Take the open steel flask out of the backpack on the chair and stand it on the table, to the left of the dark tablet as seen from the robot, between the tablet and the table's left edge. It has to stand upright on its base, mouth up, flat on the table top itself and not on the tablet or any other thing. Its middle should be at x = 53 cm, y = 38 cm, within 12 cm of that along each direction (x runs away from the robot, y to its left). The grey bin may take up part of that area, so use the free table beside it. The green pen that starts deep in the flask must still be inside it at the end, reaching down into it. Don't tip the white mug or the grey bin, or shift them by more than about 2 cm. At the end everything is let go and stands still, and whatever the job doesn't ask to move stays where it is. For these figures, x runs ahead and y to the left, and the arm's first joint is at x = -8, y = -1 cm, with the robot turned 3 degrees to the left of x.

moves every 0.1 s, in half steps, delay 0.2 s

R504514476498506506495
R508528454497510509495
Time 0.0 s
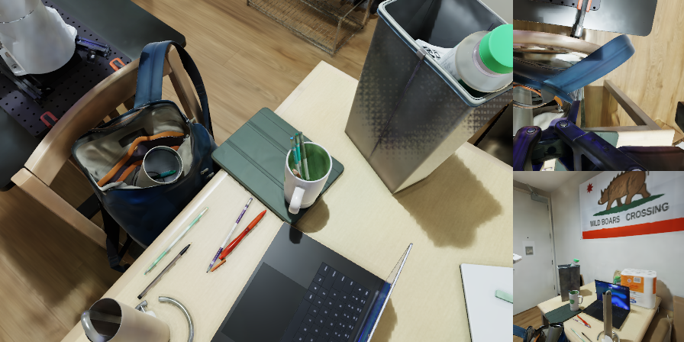C563 R435606400510598519553479582089e324523443

R514552416496520518488
R518568385493526525493
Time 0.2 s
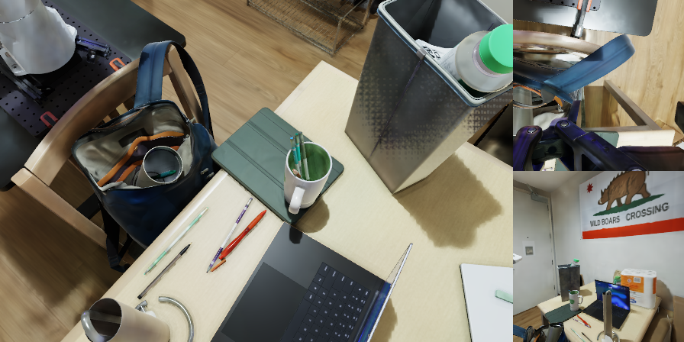C563 R435607399510598519554479581083e325522443

R523578366494530530486
R530580358494530534493
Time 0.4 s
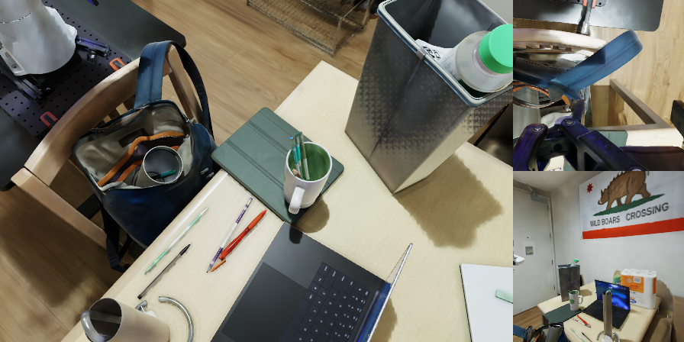C563 R436612393507598516559483579075e331518441

R533580355496530535486
R537582356496532535493
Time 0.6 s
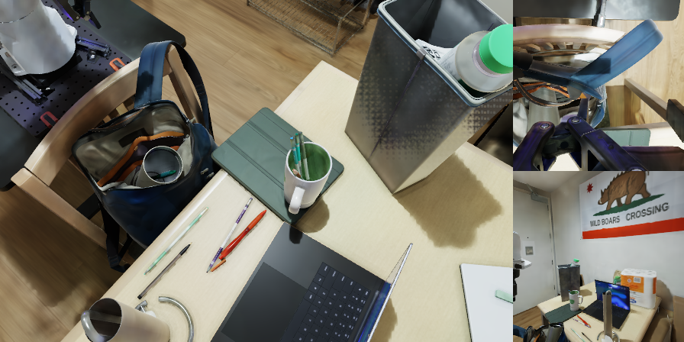C563 R436617383502599514566488574068e341513437

R540582355494532534486
R540584355494532534493
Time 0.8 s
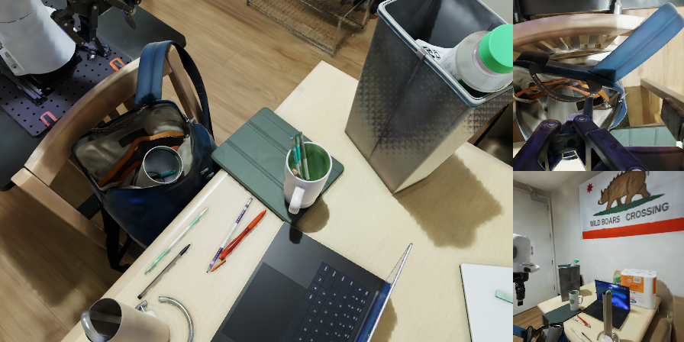C563 R438623373496599513572494569060e353509430

R539584357494530534486
R540584355494530534493
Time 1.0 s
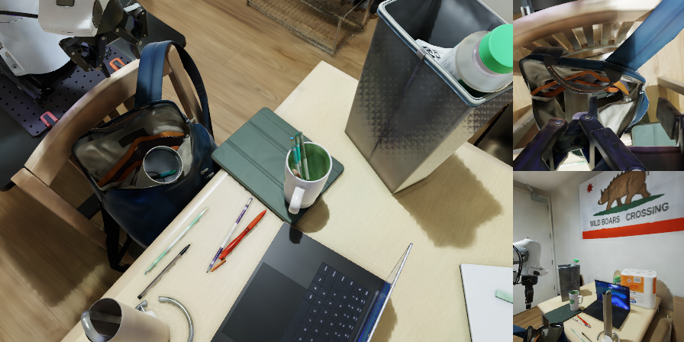C563 R439629364489599512578501563052e364507421

R539582357493530531487
R538580361493530531493
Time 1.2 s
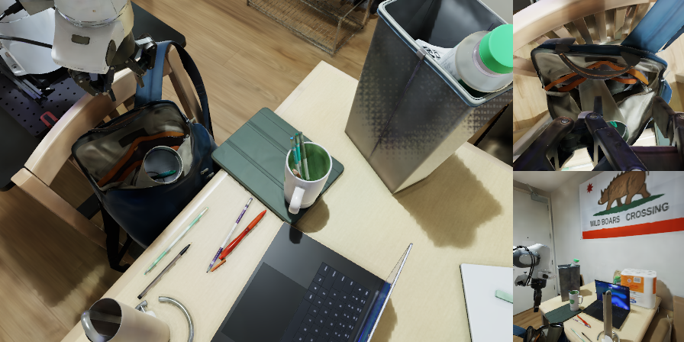C563 R441635354482598512582508557045e375508412

R530566381494526528491
R523552402496522524500
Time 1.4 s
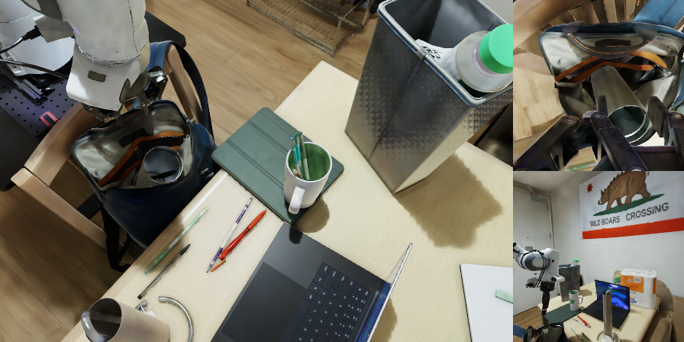C563 R444641345477597511585514551038e384511403

R513528435498514518500
R506508460498510512500
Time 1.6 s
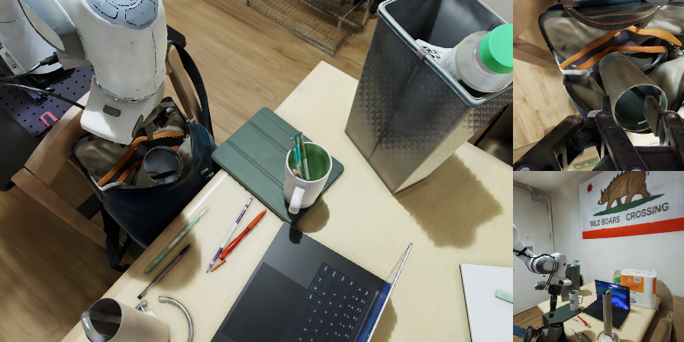C563 R446647338473596512587519546035e391514396

R502492477499506508500
R497484486499504508500
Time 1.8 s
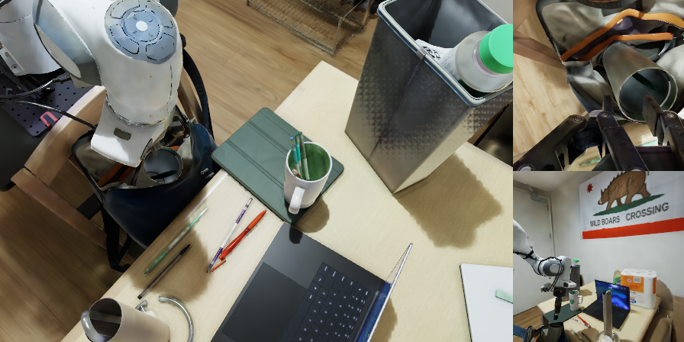C563 R447650334471595512588521544035e394517392

R493484491499502508500
R493486491500502506500
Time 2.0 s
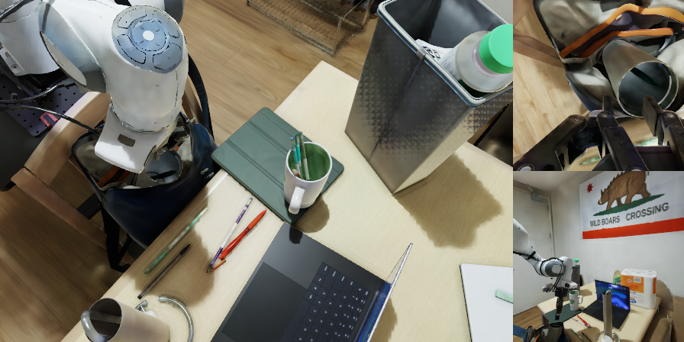C563 R448649334471595512588521543035e395517392

R494492494
R495496496
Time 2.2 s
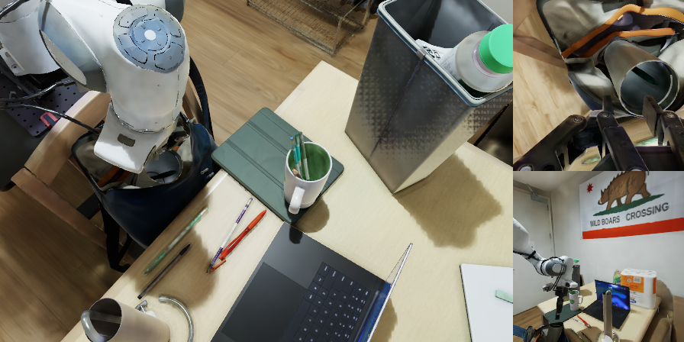C563 R447648333469594512588523543035e395517392

R497500497
hold
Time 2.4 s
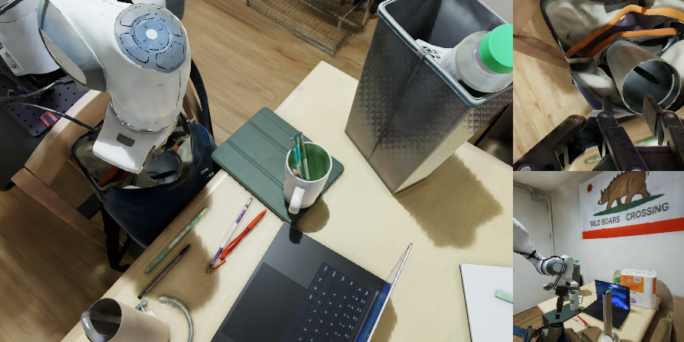C563 R447648333469594512588524542035e395517392

hold
hold
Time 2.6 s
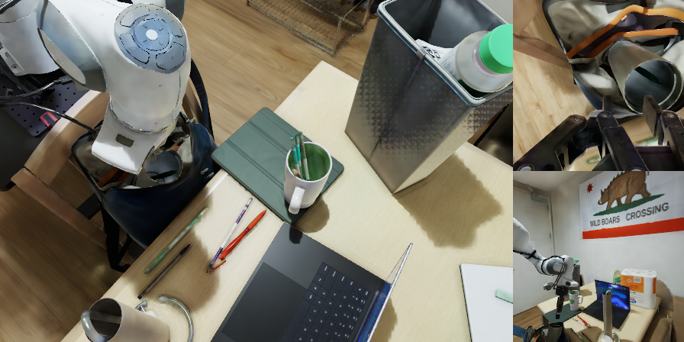C563 R446647333468594512588524542035e395518392

hold
hold
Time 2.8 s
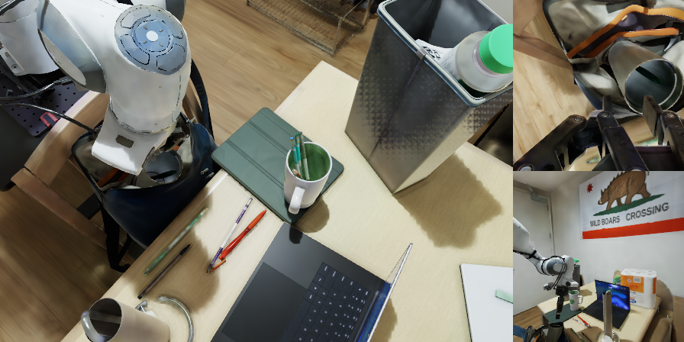C563 R446648333468594513587524542035e395518391

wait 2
R497524501502498507500
R493548502504498512500
R486574503505498515500
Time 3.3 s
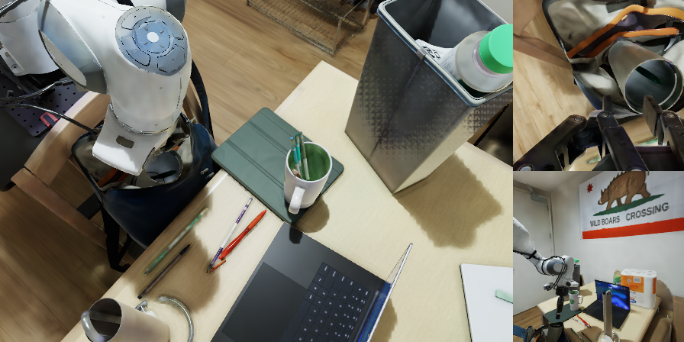C563 R446648332468594512587524542035e396518391

R483592507505498515500
R483588507505498510500
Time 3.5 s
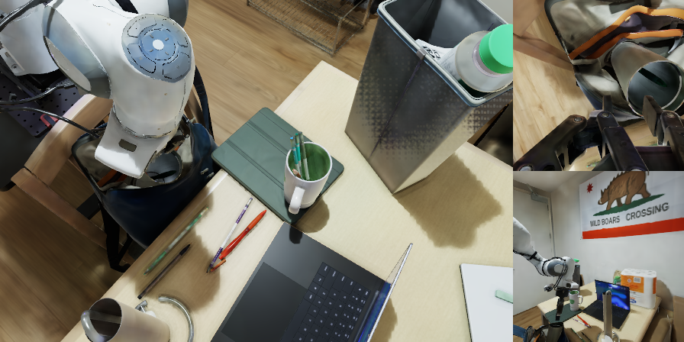C563 R445651333465593513586526543035e397519390

R483580505
R489564502
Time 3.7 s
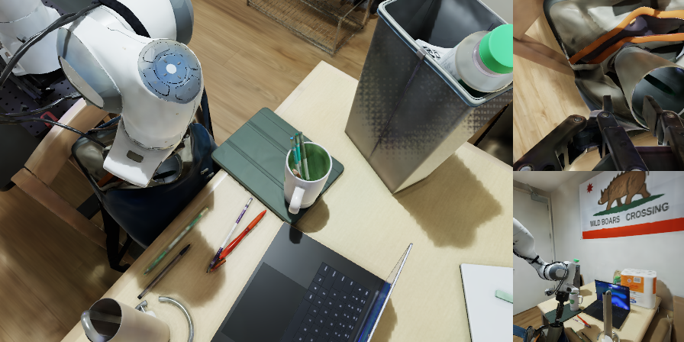C563 R442659334460590516585530544035e400523386

R487554500
R492534499495500496500
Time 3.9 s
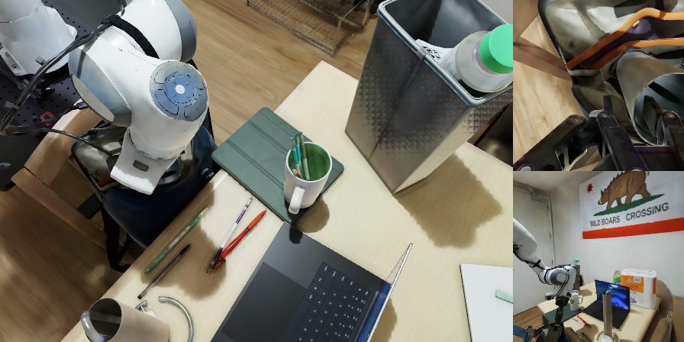C563 R441664335459590517584530545035e403525384

R496520501495500496500
R497510501495500496500
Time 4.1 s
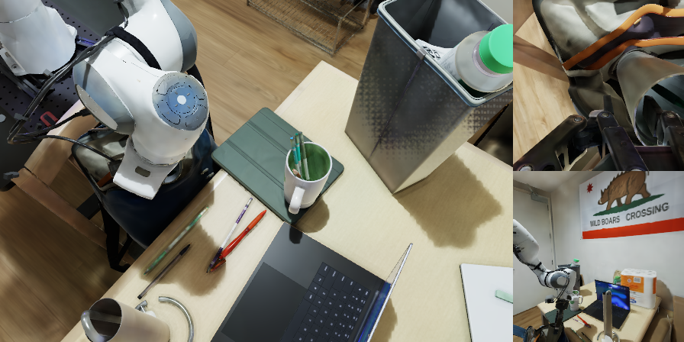C563 R440667335458589517584531545035e404526383

R500506500495500496500
R500504500495500496500
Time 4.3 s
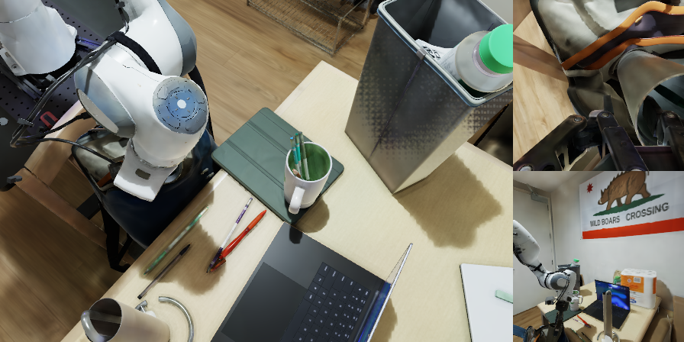C563 R440668335458589517584531545035e404527382

R500504500495500496500
R499504504
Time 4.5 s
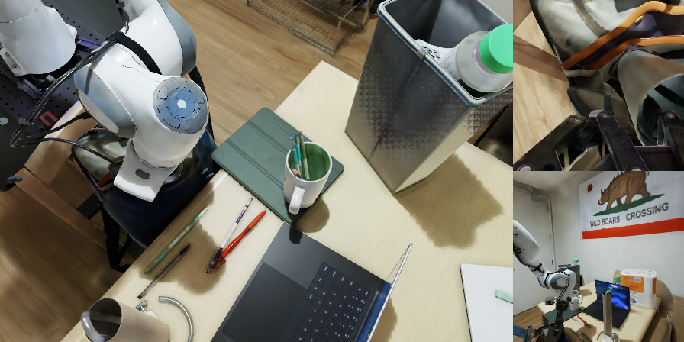C563 R440668334459590516584531544035e404527382

R497500503
R497498503
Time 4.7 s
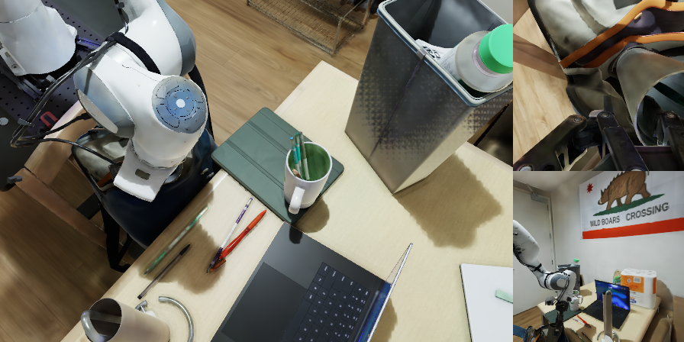C563 R440669334460590516585530544035e404527382

R499494504
R499492502
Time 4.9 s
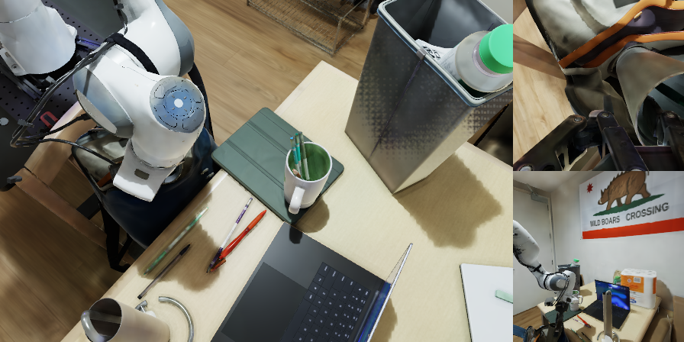C563 R440670334460590515585530544035e404526383

R501492503
R500496500
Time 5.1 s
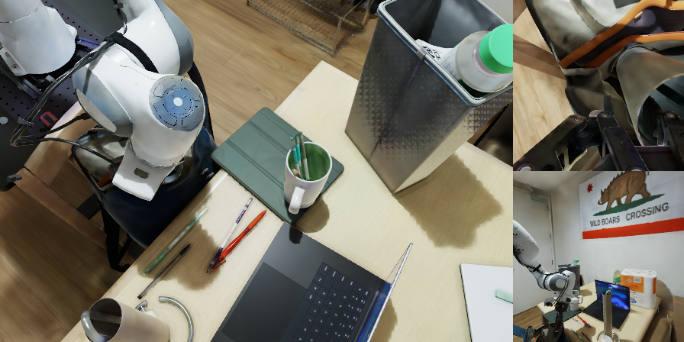C563 R440669334460590515585530544035e404526383

hold
hold
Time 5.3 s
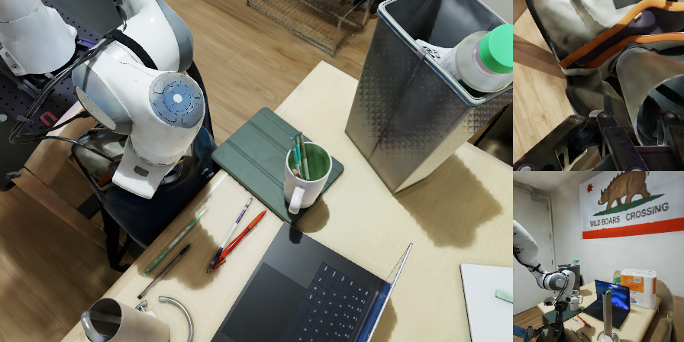C563 R440668335460591514585530544035e404526383

hold
hold
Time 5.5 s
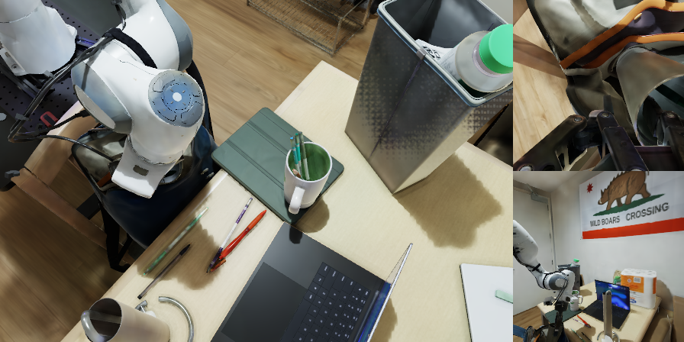C563 R440668335460590514585530544035e403526384

hold
R500502500500500500466
R500502500500500500466
R500502500500500500468
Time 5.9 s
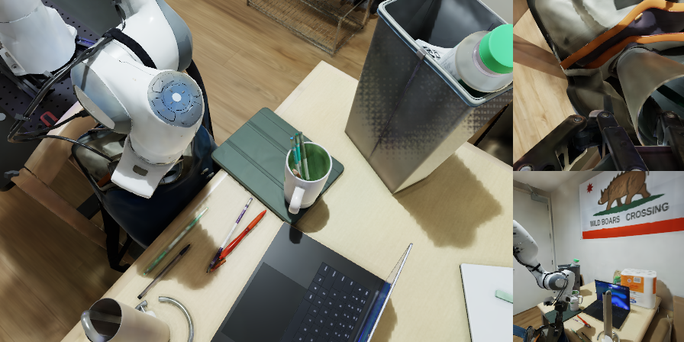C563 R440668335460590514585530544032e403526384

R502502501500500500478
R502502501500500500487
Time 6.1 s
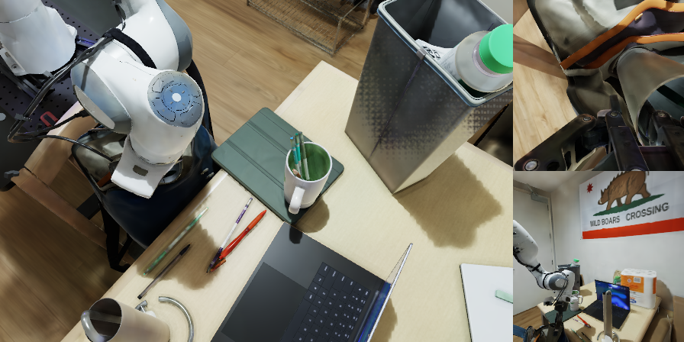C563 R440668335460590514585530544013e404526384

R499502497500500500495
R497502497502500501495
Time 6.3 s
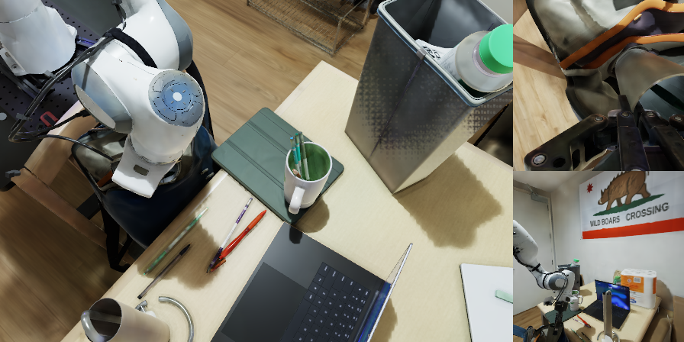C563 R440668335460591514585530544006e404526384

R497502497502500501495
hold
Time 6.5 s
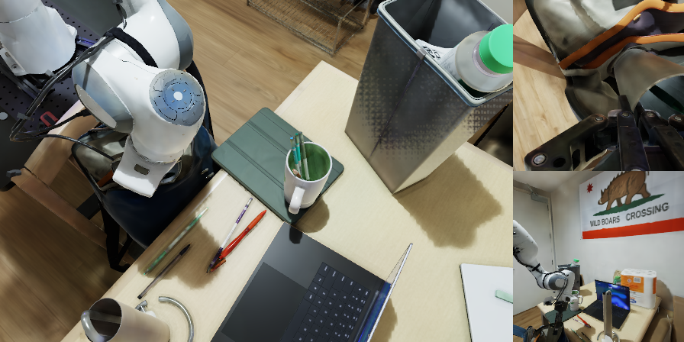C563 R440669335460590514585531544006e404526384

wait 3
R508478495
R518456492
R533424486
R545396482
R559364477
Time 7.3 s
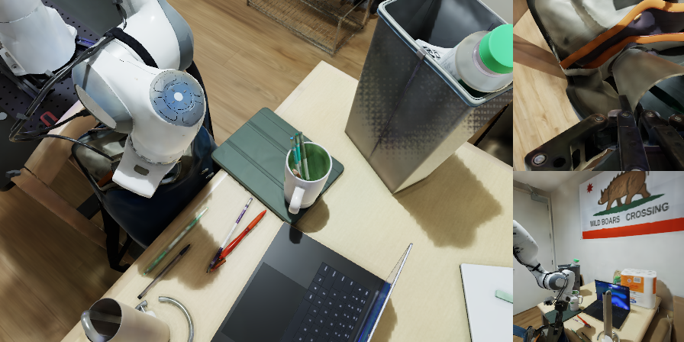C563 R441667334459590515584531544005e403525384

R569340474
R575328474
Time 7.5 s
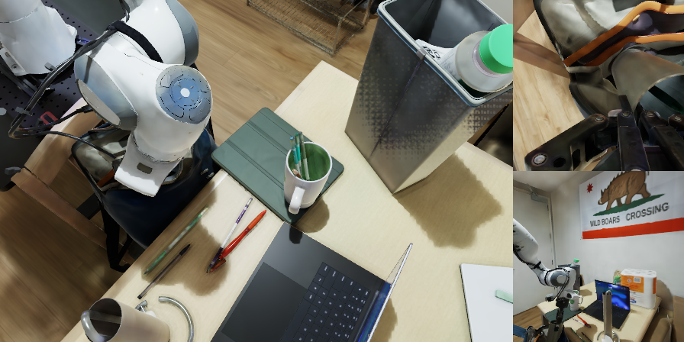C563 R443662333458590515584532544005e403525385

R575324474
R580328478500498494495
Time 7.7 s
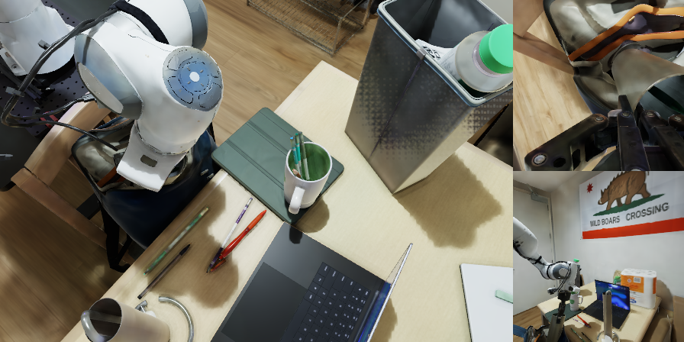C563 R448650331458590514584532544005e402523387

R585334482501496492495
R600364513502488482495
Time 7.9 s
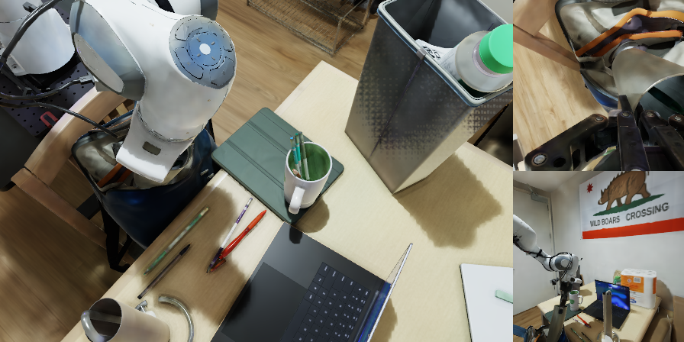C563 R453638329458590514584532543005e401521389

R613392541501478473495
R616434574501470467495
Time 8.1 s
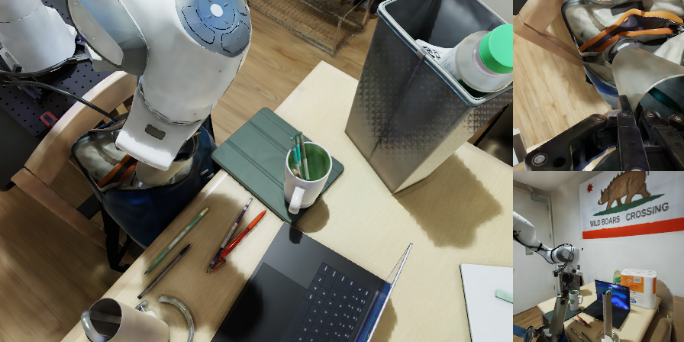C563 R458627327460591512584531544005e400520390

R613466600501466462495
R613492617500464460495
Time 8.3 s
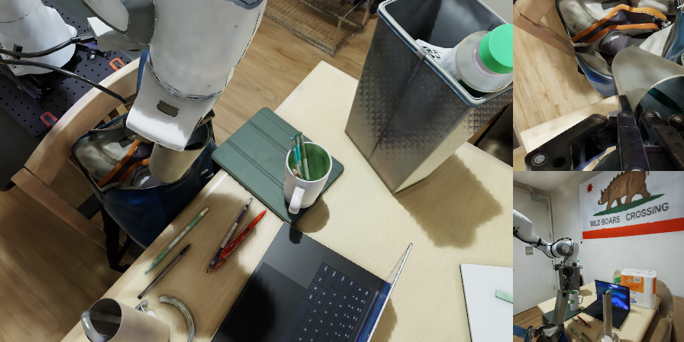C563 R464623329465593510584527548005e400520392

R605508627500464460495
R598520633500470464495
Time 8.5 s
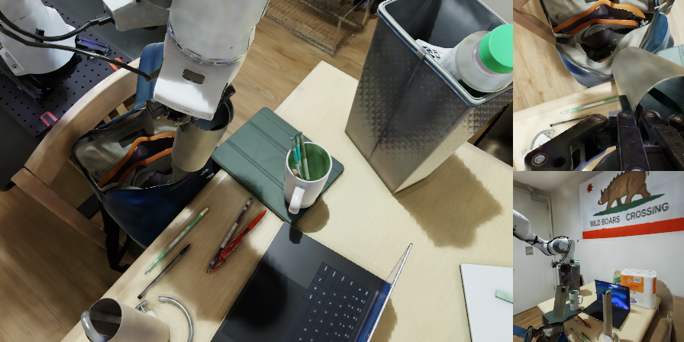C563 R476621337474596506581518556005e399518395

R594524634501474467495
R592528633501478473495
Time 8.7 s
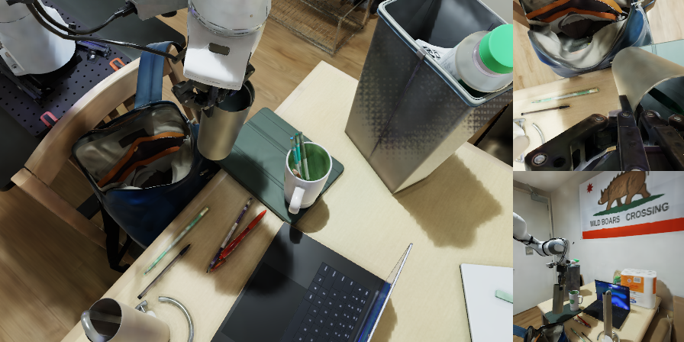C563 R484624345482598503577512563005e398517398

R592532633502482477495
R593534631503486480495
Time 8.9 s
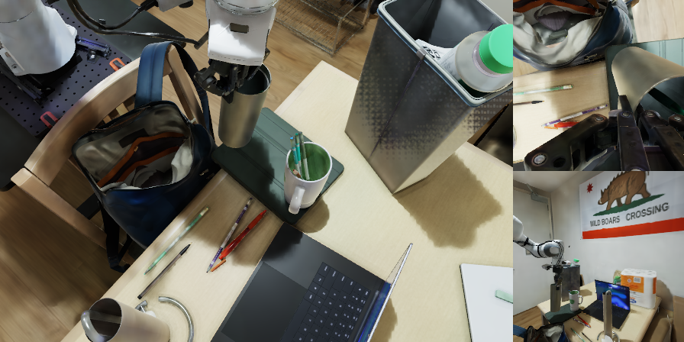C563 R491627355488599502573508567005e399516400

R597538631502492482495
R598542623502494482495
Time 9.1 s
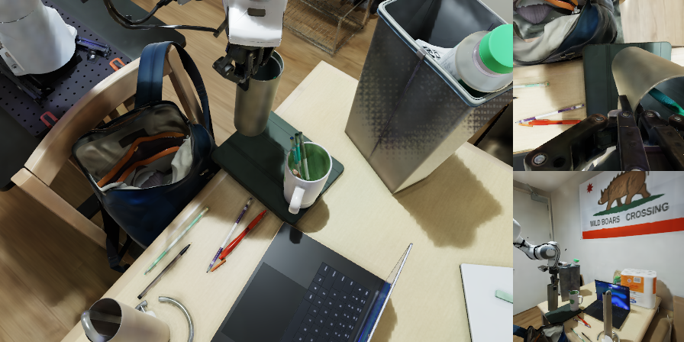C563 R497630364492600501570505571005e400516402

R598542618502494484495
R582534596503496486495
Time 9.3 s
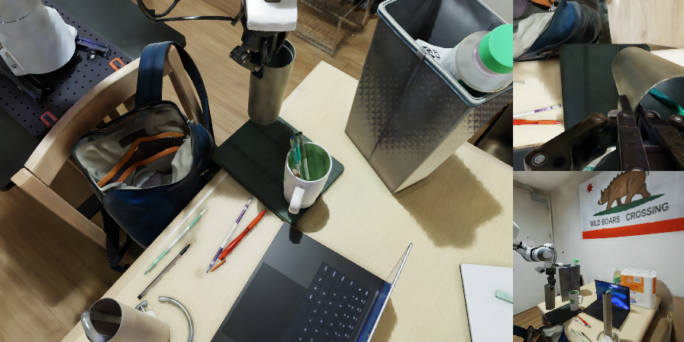C563 R503634373495600501568503573005e403517403

R570522576502498488495
R552506544501500492495
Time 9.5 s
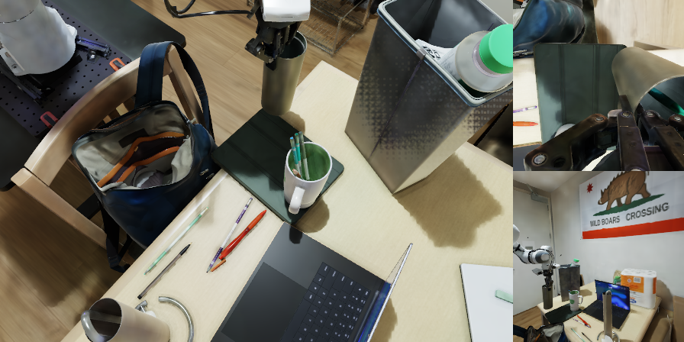C563 R509638381498600502566500575005e406519404

R539494522500502494495
R528486510500502494495
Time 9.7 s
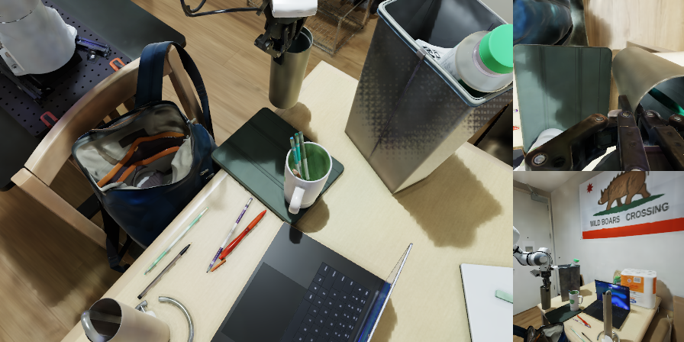C563 R512640386499600502566499576005e408520404

R525484507500502494495
R523484506
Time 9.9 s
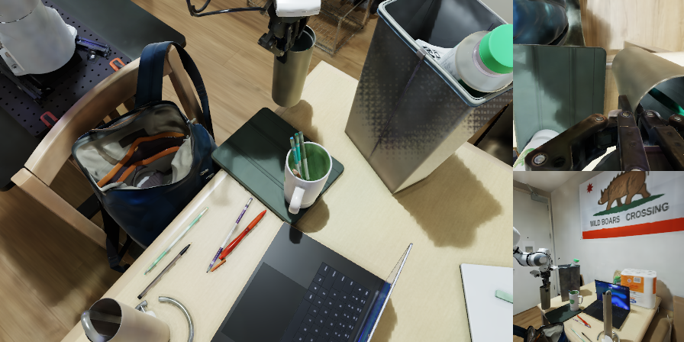C563 R512640386499600502566499576005e409520404

R521486507
R518488509
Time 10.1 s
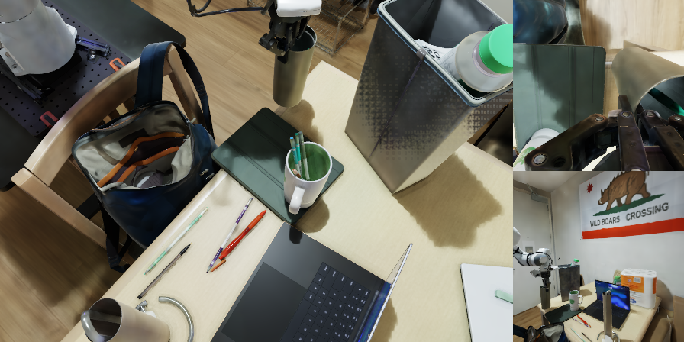C563 R513640386500600502566498575005e409521404

R512492509
R507496509
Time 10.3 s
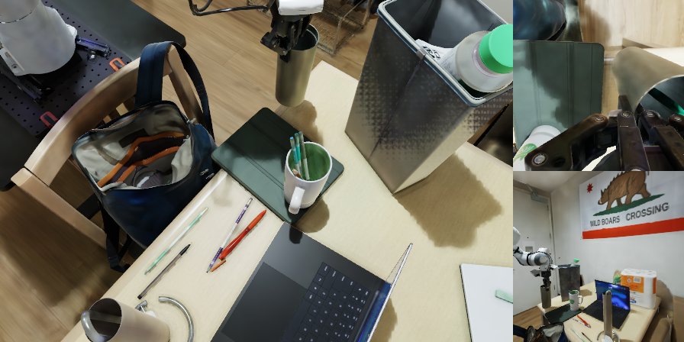C563 R514639386501600502566498575005e409521404

R502500505
hold
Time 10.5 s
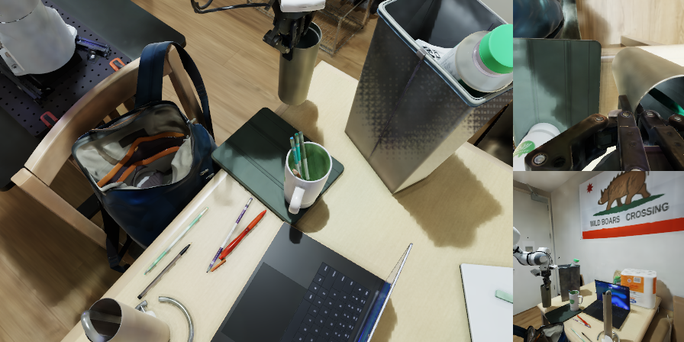C563 R515638386502600502566497575005e409521404

hold
hold
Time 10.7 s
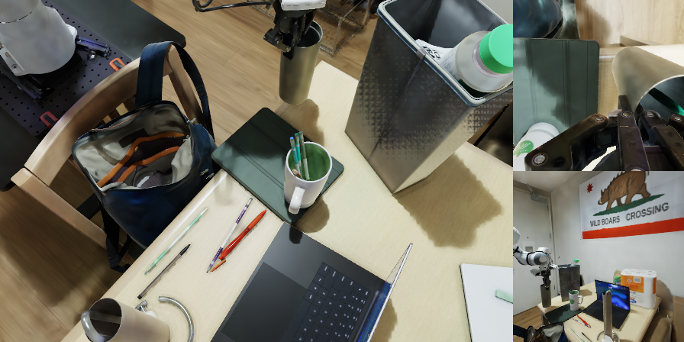C563 R515638387502600502566497575005e409521404

R508514496
R515524493
R523534489501500498495
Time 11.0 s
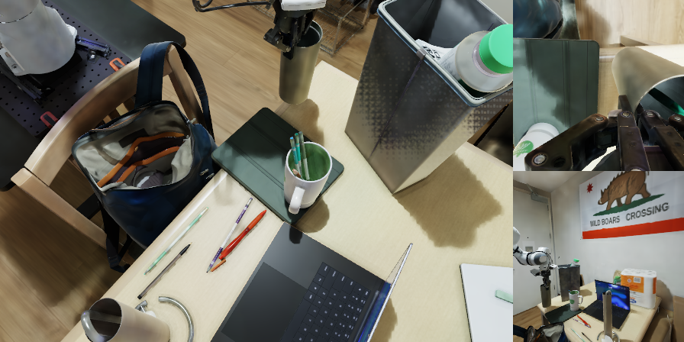C563 R515639387502600502566497575005e409521404

R527540484
R526538482
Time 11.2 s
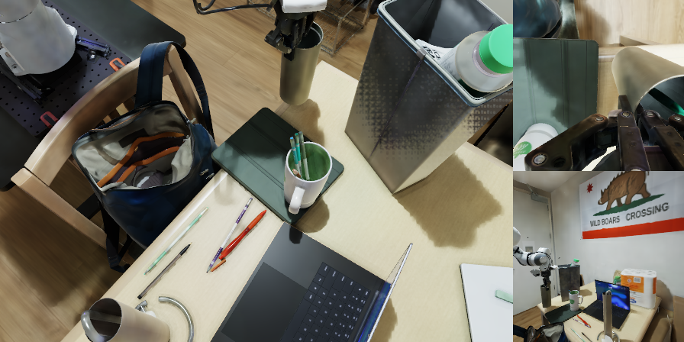C563 R516640387502600502566497575005e410521404

R522534480
R519528482
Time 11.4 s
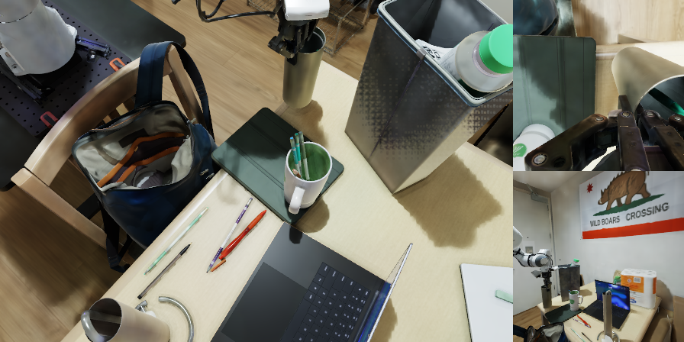C563 R518644386503600503566496575005e412523403

R517524483
R515520482
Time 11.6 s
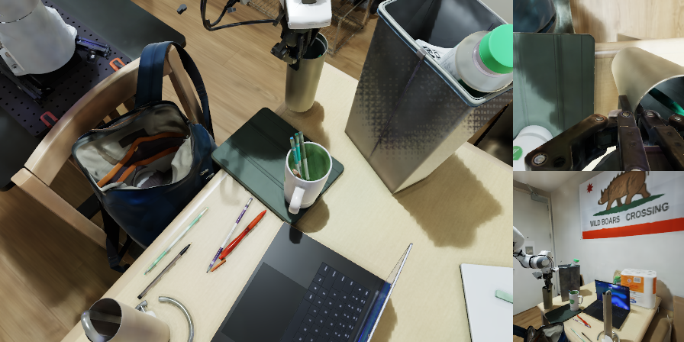C563 R519646385503600504567495574005e414525402

R512518483
R508512484494496500495
